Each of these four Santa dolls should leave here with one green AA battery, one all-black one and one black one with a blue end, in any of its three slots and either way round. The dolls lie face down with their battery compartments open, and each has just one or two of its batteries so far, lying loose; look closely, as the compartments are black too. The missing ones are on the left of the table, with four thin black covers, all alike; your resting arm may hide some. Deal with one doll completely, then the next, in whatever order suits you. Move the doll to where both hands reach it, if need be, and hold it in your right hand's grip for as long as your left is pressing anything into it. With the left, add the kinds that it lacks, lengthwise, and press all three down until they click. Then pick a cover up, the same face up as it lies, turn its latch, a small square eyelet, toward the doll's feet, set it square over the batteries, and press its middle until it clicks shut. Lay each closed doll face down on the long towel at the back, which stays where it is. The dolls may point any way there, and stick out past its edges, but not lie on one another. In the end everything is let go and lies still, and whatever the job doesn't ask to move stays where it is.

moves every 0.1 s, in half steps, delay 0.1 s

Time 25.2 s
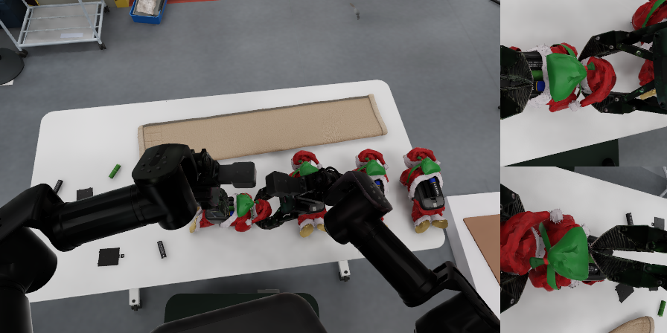C566 R505719310436577495492500600047e591660241 L488707309525596492494494400000e409636269

L502516499
L500516498
L503520497
L500510498
L498500500
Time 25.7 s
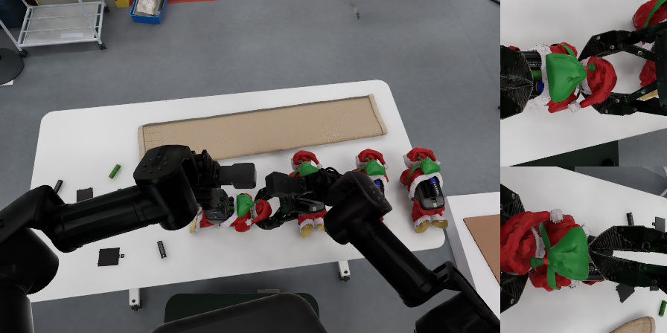C566 R505719310436577495492500600047e591660241 L488709309526596492494493400000e409637269

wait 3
L500504498
L500504498
L499504498
L499504498
L499504498
L500504498
L500504498
L499504498
L500504498
L500504498
L479490503501490502540
L459478509503480505540
L440480521503476505540
L434488526503480503540
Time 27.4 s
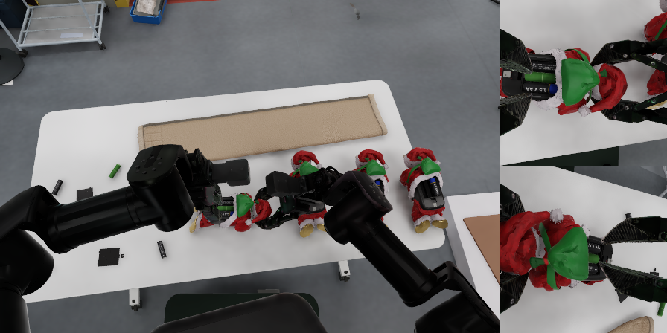C566 R505719310436577495492500600047e591660241 L482706310524597495503495400031e407636268

L437496524501482502532
L439506523501482504521
L436514526501482504509
L434516526501482504500
L434522528501482504500
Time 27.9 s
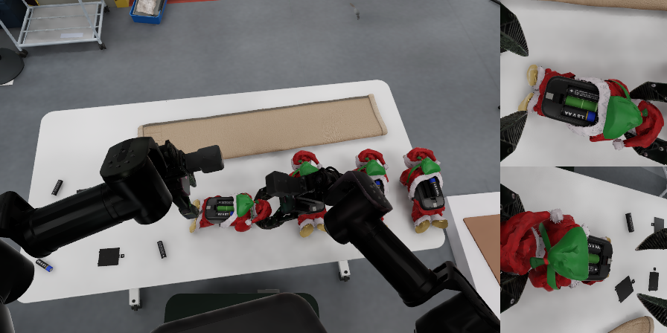C566 R505719310436577495492500600047e591660241 L465707318520598501521497402069e400635264

L436526528501480504500
L436528526501480504500
L440530527501482504500
L445532526499484504500
L452528520500484502500
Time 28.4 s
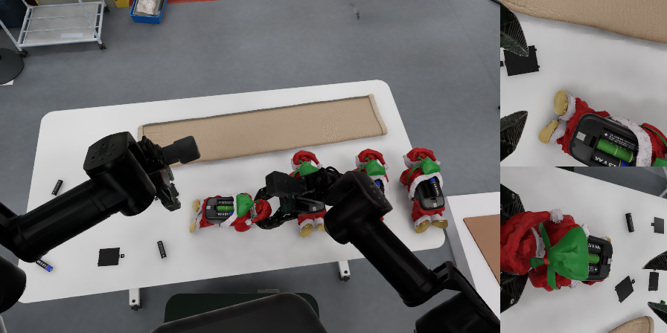C566 R505719310436577495492500600047e591660241 L452713324517599504534498406069e397637261

L461522516500488502500
L473520510500490502500
L479520510500490502500
L484518507500492502500
L487514505500492502500
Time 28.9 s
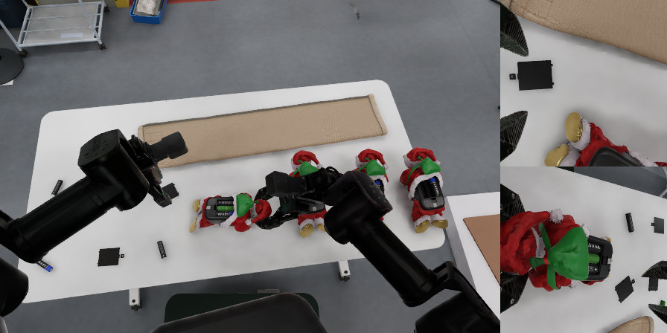C566 R505719310436577495492500600047e591660241 L443719328514599506544499410069e397639260

L489512504500494502500
L491512504500494500500
L490512506
L491512504500494500500
L493508503
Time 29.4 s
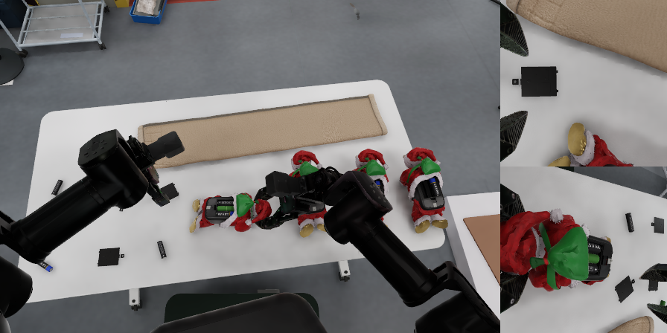C566 R505719310436577495492500600047e591660241 L441721329513599507548500413069e398640259

L498504500
hold
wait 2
L502518500500500500491
L503534503500500500491
L502538499500500502492
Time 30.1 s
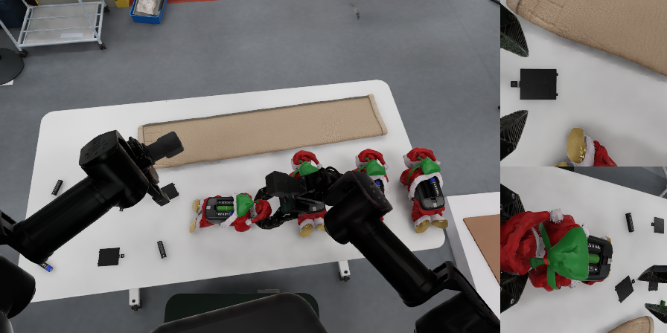C566 R505719310436577495492500600047e591660241 L441725330513599507549500413063e399641259

L500532500
L500524498
L499522498
L500516500
L500512500
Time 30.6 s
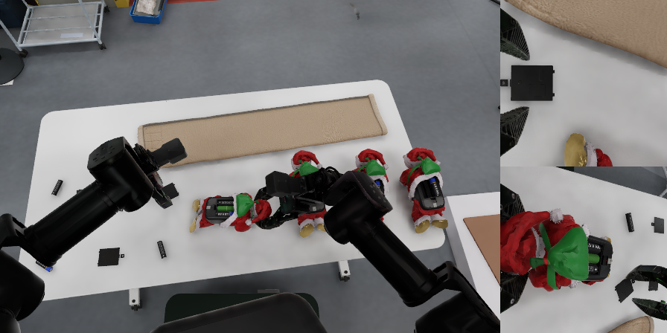C566 R505719310436577495492500600047e591660241 L441731329512599507549500413059e401644258

L500508502
L498508501
L500504502500500500476
L500502500500500500476
L500502498500500500481
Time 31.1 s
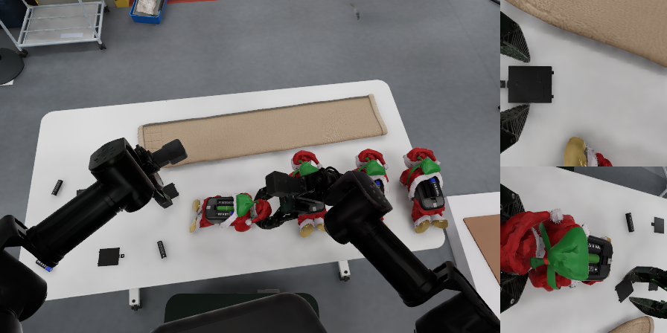C566 R505719310436577495492500600047e591660241 L441732330512599507549500413051e402645258

L499504494500500500490
L499502494500500500490
L499504494498500500490
L499504496
L499504496
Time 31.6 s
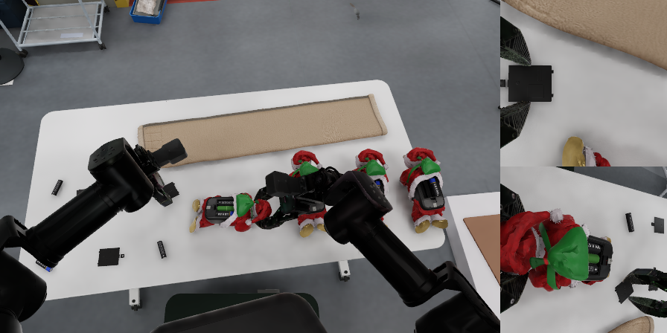C566 R505719310436577495492500600047e591660241 L441732330512599508550501413046e401644258

L501478494499514498490
L504452493499526494490
L510422494502532492490
L521408488502532490490
L539408480502532490490
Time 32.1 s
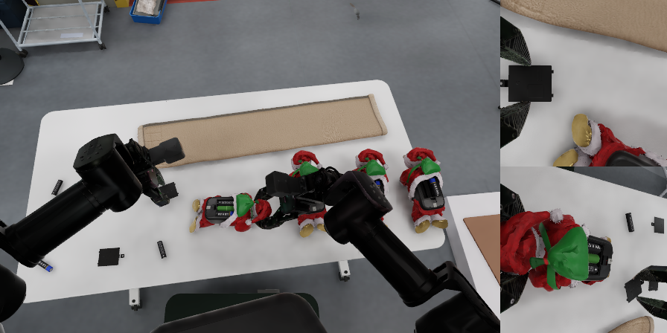C566 R505719310436577495492500600047e591660241 L444719327520598503531497405046e395638258

L548414472502532492490
L555434467499528494490
L548454472499522494490
L541470475499518494490
L529478482501514496490
